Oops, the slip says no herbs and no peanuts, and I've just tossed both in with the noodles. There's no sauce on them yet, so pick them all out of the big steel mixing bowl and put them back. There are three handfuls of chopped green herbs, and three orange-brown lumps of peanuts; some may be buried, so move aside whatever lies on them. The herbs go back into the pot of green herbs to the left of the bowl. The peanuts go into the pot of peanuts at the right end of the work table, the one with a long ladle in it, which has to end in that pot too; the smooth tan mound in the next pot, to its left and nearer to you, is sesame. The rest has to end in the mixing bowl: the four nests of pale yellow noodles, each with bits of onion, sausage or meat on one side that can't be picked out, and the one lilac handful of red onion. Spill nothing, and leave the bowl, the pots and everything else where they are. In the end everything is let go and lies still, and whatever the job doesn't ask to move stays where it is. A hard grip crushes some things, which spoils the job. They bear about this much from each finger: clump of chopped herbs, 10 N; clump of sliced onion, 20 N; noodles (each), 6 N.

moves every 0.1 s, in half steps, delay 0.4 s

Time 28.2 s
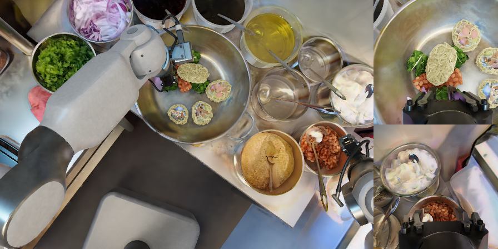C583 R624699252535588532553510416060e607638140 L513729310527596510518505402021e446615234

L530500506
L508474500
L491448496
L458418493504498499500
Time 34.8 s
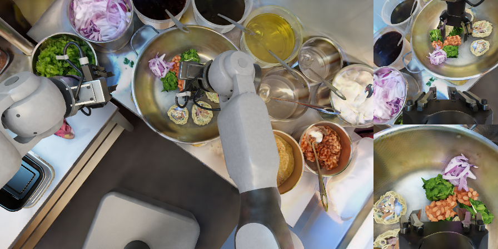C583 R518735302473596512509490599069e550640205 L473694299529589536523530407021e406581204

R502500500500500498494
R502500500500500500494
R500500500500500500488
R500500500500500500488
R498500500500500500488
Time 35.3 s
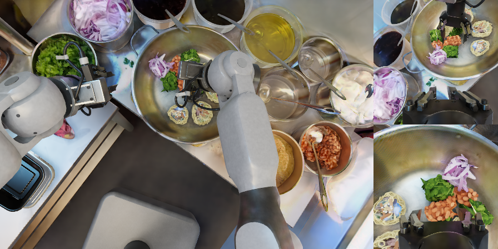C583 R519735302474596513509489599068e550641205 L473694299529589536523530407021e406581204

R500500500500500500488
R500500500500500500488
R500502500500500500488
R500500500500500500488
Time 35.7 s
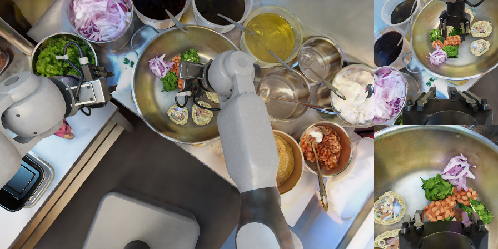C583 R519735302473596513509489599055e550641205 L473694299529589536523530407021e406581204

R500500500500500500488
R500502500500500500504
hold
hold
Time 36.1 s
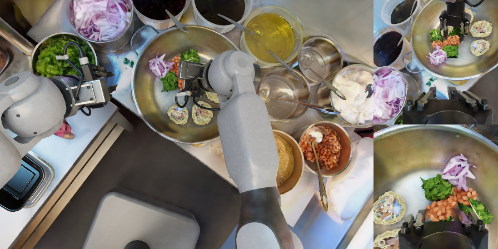C583 R519735302473596513509489599048e550641205 L473694299529589536523530407021e406581204

hold
hold
hold
R500492500
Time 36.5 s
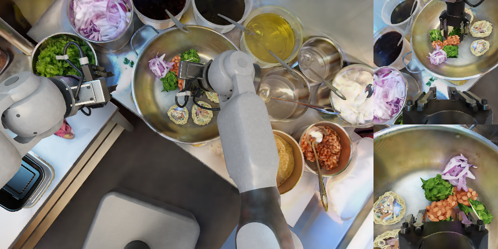C583 R519735302473596513509489599047e550640204 L473694299529589536523530407021e406581204

R502484500
R504466499
R506450499
R506438501
R506436499
R504444499e514480491
R504454499e513488493
R498472500
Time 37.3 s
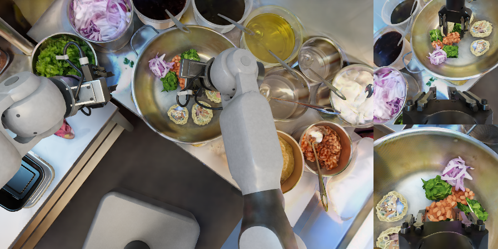C583 R519729302474596512509490599047e551637204 L473694299529589536523530407021e406581204

R498486500
R500492500
R500492502
R500492502
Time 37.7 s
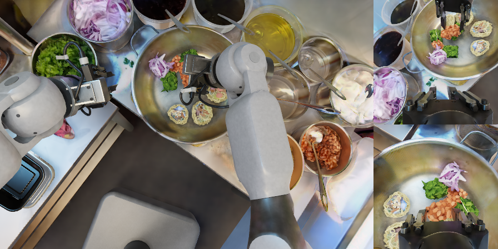C583 R520720301473596512509490599047e553634202 L473694299529589536523530407021e406581204

R500492502
R500494502
hold
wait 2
R502476500
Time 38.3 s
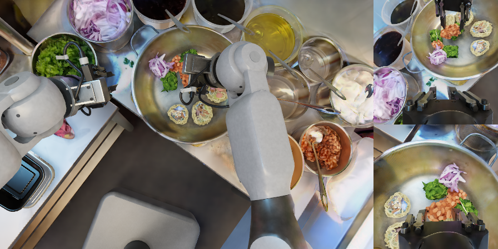C583 R520719301473596512509490599046e553633202 L473694299529589536523530407021e406581204

R505456497500502498500
R525432491499502494500
R540424479499500494500
R576442463498502492500
R603466445496502491500
R613490435494502489500
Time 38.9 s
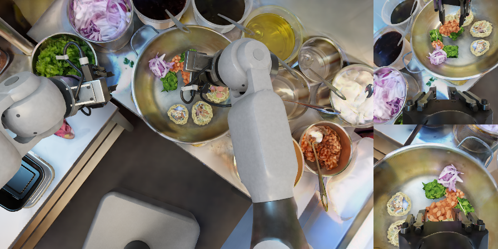C583 R521713301475596512510490599046e553630201 L473694299529589536523530407021e406581204

R611502435494502489500
R610506433494502489500
R612506433495502487500
R613504435495502487500e536464449
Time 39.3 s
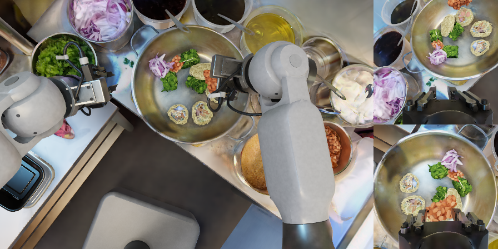C583 R538702293480597511511491599046e562620194 L473694299529589536523530407021e406581204

R611504435494502489500e527464453
R615502436495502487500
R617502436495502487500
R613504435496502489500
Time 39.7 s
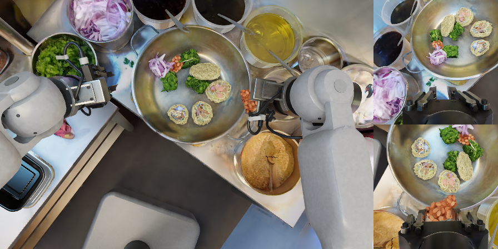C583 R565702278490599508512494599046e574614182 L473694299529589536523530407021e406581204

R613504435496504489500
R613504437496504489500e513478464
R611504437496502491500e506478470
R608516440496502491500
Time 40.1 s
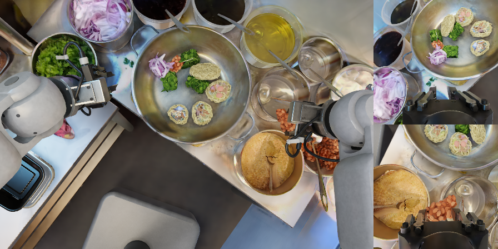C583 R586702267498600505513495599046e579610174 L473694299529589536523530407021e406581204

R601532445496502493500
R570558462497502495500
R544576474497502495500
R517576484e501516514
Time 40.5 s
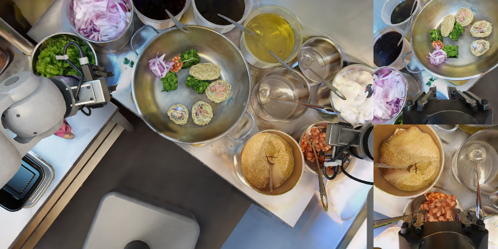C583 R610702254506600502515497599046e583607166 L473694299529589536523530407021e406581204

R504570491e498514517
R499552496
R497542497
R498524498
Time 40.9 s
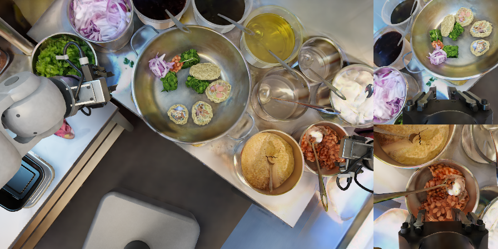C583 R623715247510600501517498599046e587611165 L473694299529589536523530407021e406581204

R497512497
R500504498
hold
hold
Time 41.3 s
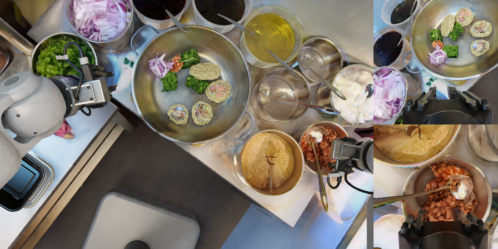C583 R623723247510600500516498599046e587613167 L473694299529589536523530407021e406581204

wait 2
R500500500500500500514 L515508503502512508537
R500498500500500500513 L530516506503524514537
R500498500500500500510 L545522509505538522527
L545524511506546525509
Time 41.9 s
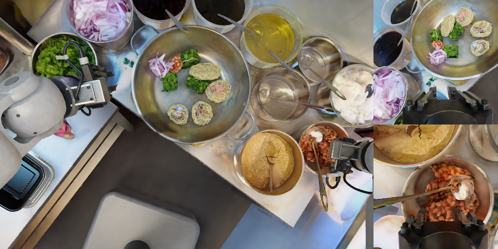C583 R623723247510600500516498599046e587613167 L473694299529589536523530407021e407581205

R496470501 L547522510504550528500
R494440501 L545522511504550528500
R493410506507500496500 L546520513504552526500e551526536
R493400506513500493500 L543520511501552524500e539532539
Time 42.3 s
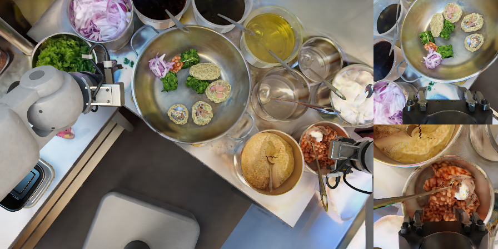C583 R623723247510600500516498599059e587612166 L480698300525591532494534406057e416582209

R494410501512500491500 L545520511501552522500
R496426499510498492500e482450463 L545520511501554522500
R495460497505498497500e486470481 L543520511499554523500e537542539
R498486498 L541520512498552521500e530548543
